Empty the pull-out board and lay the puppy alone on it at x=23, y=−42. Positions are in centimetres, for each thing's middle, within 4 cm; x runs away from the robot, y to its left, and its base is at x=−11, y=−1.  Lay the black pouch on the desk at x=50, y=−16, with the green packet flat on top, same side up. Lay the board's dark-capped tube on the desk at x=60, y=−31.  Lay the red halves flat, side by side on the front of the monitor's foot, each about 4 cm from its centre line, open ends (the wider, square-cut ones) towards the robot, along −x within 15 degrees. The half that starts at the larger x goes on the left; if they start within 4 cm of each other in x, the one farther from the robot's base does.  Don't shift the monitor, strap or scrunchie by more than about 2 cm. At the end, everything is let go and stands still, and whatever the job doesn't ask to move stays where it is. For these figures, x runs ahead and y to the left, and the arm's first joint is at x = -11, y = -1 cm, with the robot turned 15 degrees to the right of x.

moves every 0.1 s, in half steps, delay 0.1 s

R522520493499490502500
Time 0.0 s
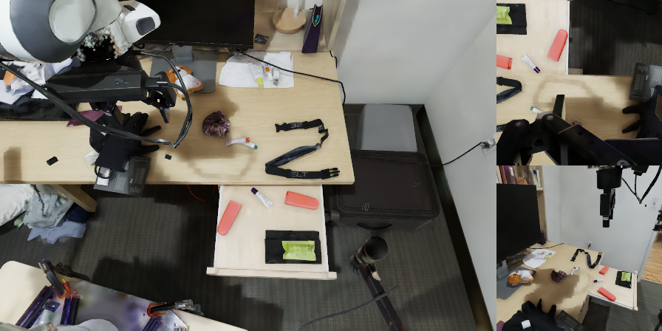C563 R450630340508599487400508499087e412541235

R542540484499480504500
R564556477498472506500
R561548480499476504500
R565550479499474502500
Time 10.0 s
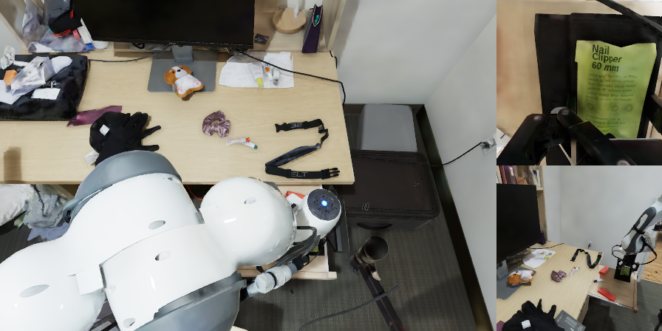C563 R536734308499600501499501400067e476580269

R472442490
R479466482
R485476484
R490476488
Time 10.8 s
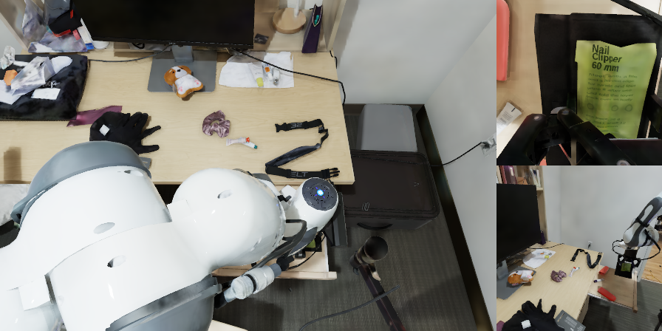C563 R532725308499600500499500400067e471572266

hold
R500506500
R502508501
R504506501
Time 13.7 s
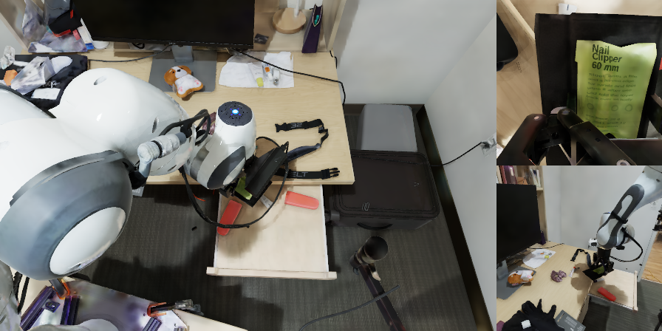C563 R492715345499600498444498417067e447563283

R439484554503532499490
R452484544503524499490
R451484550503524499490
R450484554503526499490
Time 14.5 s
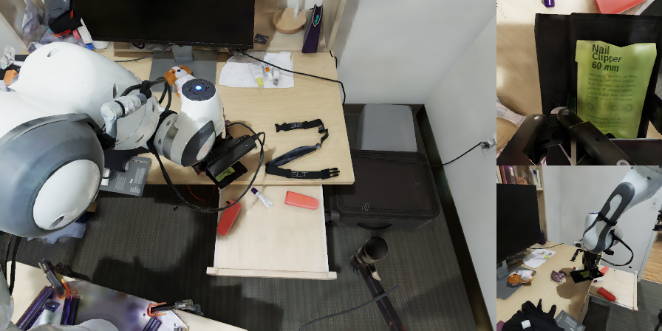C563 R474714360500600499425500434067e438564289

R444498565500530500490
R456500554502524501490
R453504557502524501490
R452504559499528502490
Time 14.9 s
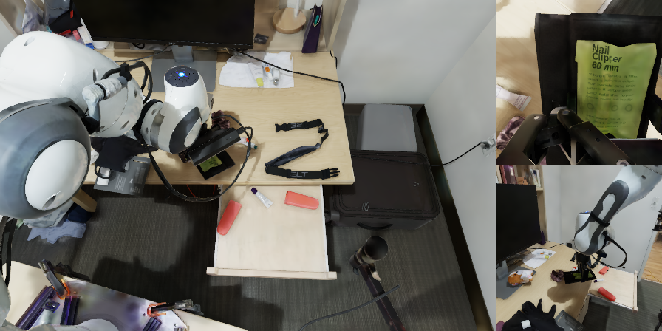C563 R466713367500600499418500442067e434564292

R445504567499530502490
R458504557500524500490
R452510559500524500490
R452516561500528500490
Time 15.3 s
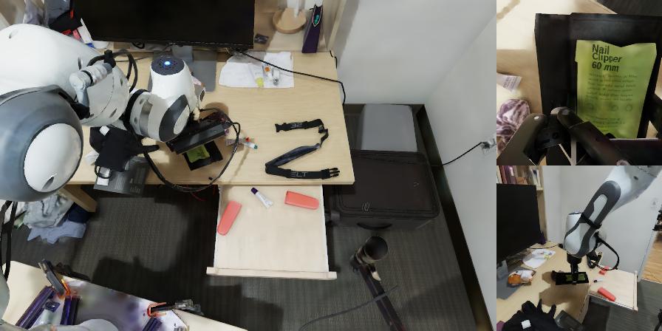C563 R457713375500600499411500454067e429567296

R445520569500532500490
R458518557502524501490
R467536548501518503490
R480548535499514502490
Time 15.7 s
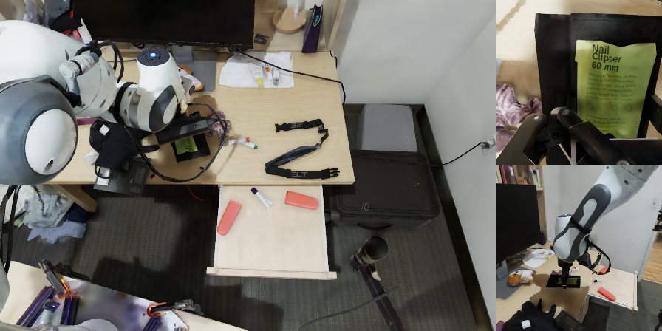C563 R448715382500600499406500465067e425570300

R489556530500512500490
R491556529500510500490
R495550526502508501490
R500540523504506500490
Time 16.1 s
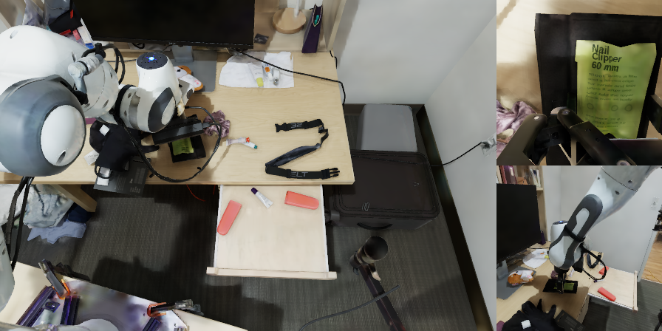C563 R445722385500600498405499470067e425575304

R505532521
R506526519
R506522519
R506522519
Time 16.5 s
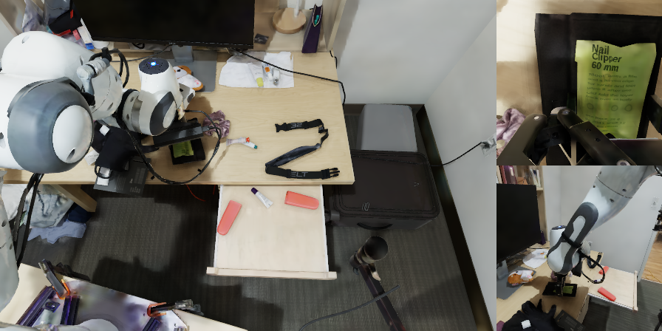C563 R445727385500600497404499471067e425579307

R504522518
R505522517
R505516517
R505510517
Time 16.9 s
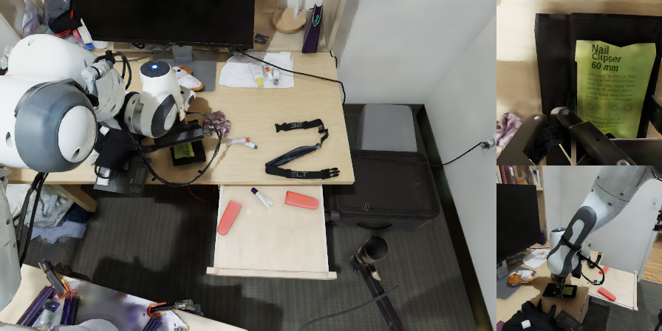C563 R445729385500600497404499471067e425580308

R505506517
R503504516
R503504516
R504504512
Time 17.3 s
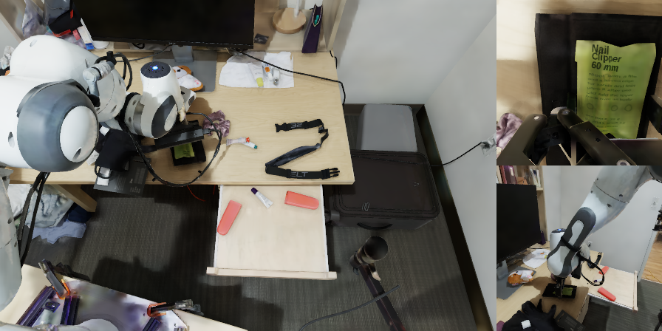C563 R445730386500600498404499472067e425581308

R504504508502498501515
R502502505500498500515
R501500503500498500515
R502500501500498500509
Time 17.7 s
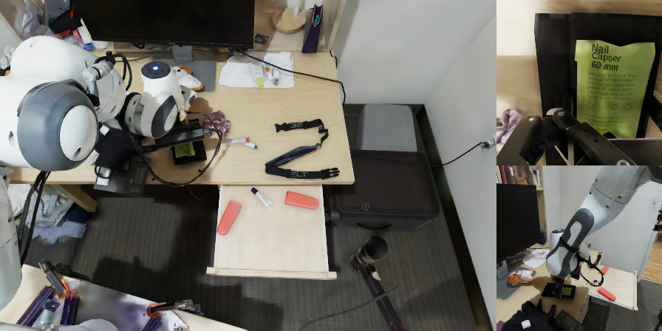C563 R445730388500600500404500473078e424582309

hold
hold
hold
hold
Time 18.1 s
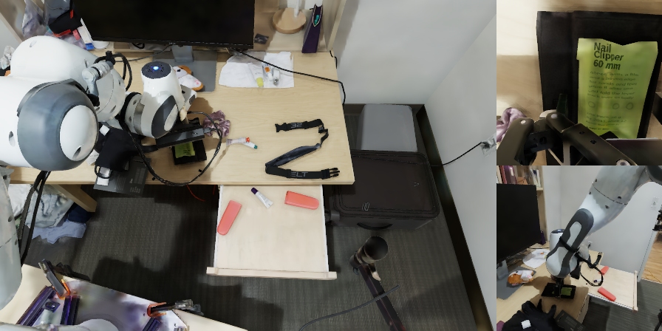C563 R445730388500600500404500472082e424582309

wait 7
R501474496
R502448494
R519410484505496504461
R535376468508490507461
R553386443509488510465
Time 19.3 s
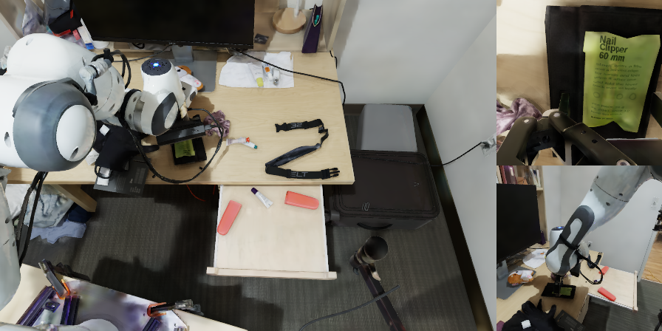C563 R447726389500600502404501471073e425579307

R563406423509488510476
R562432412509488510486
R540458427508490507500
R537472435510490508500
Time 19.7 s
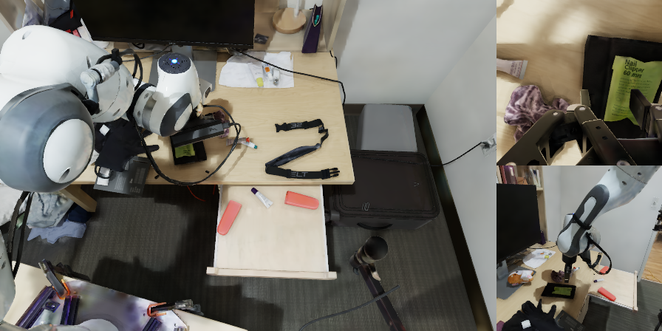C563 R459714382496600507406499466043e431570299

R540480438512490507500
R552482436514488507500
R544480446511490504500
R548480445511490504500
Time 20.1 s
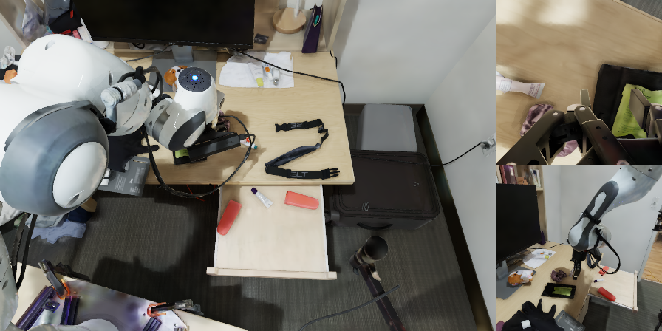C563 R467713375492599511408497462043e438567293

R548478445513490505500
R554478441515488506500
R544480450512490502500
R549480448512490502500
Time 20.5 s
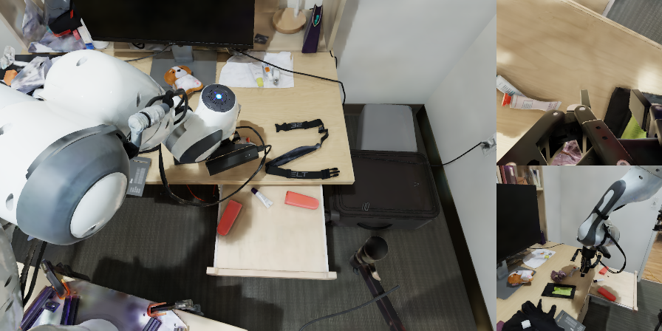C563 R477713368488598516410496457043e445566288

R549480448512490502500
R555480444514490503500
R545480453513492500500
R549482450513490500500
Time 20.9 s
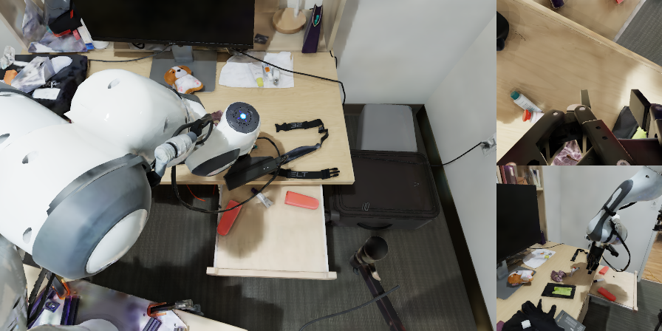C563 R486713361486597521412497453043e452566282

R550484450515490501500
R556486446514488503500
R545490455512490502500
R546500455511490504500
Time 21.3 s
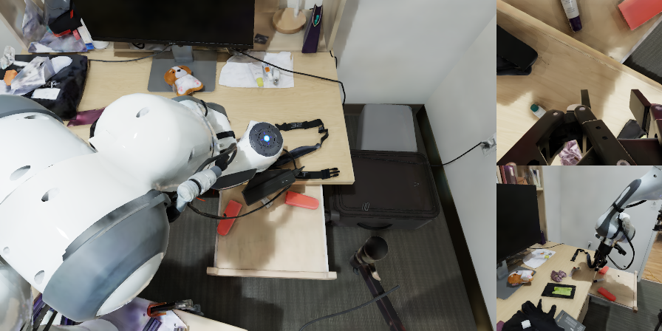C563 R496712354484595527414500450043e458565275

R544510457513490505500
R551516455514488507500
R542514467511490506500
R545526472512490507500
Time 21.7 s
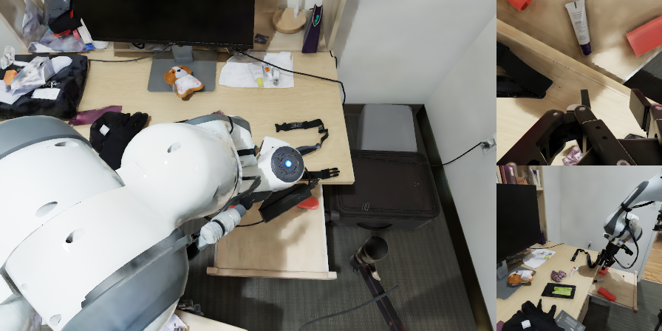C563 R504714345483594531416502446043e464567269

R546538481515490506500
R545548483517488506500
R536544488514490507500
R525546501512492507500
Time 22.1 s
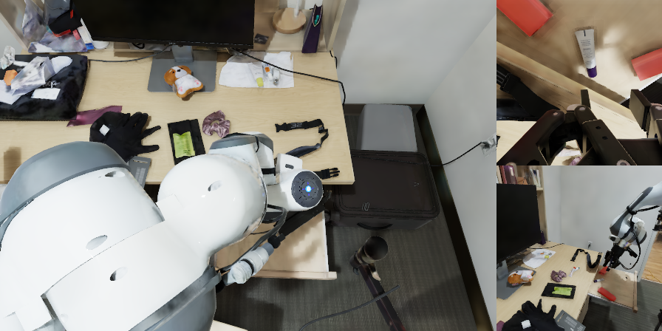C563 R511719339480592534418504443043e471572265

R514542514511494506500
R506538524509494503500
R504532525509496503500
R505526521508496503500e528538487
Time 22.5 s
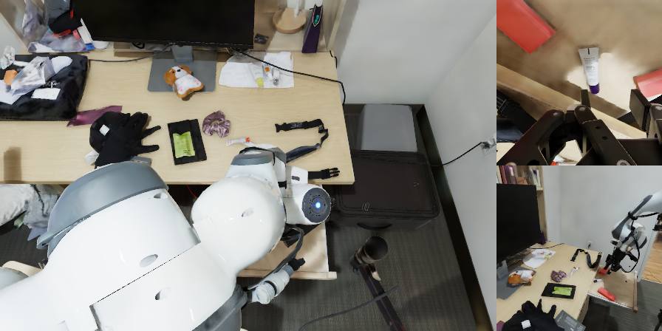C563 R514727338477590537420504441043e477578263

R508520518508498501500
R512516513506498500500
R513516511505496498500
R511516510505496498500
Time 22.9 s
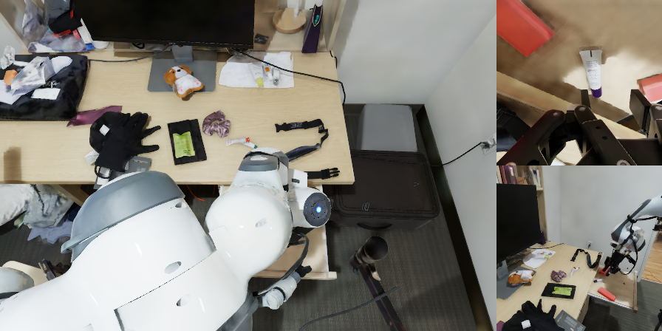C563 R513730339475589539420504441043e480582263

R510516512503496497500
R508510512
R509504510
R507500509
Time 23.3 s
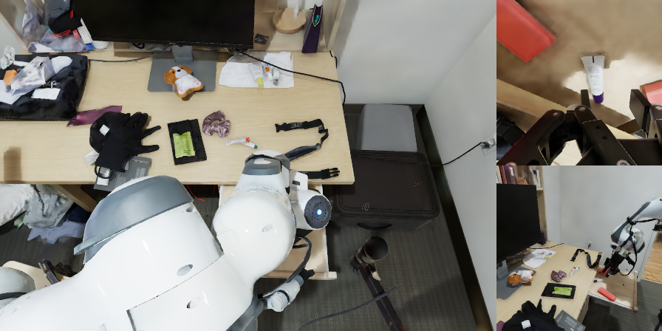C563 R514733340475588540420504440043e481585262

R508496507
R508496507
R506496507
R503498503
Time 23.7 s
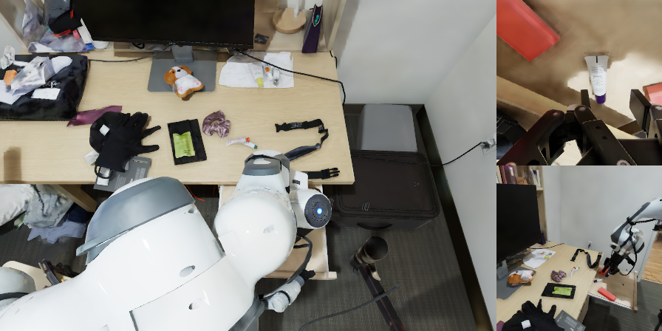C563 R514733341475588540421505439043e481585262

hold
hold
hold
hold
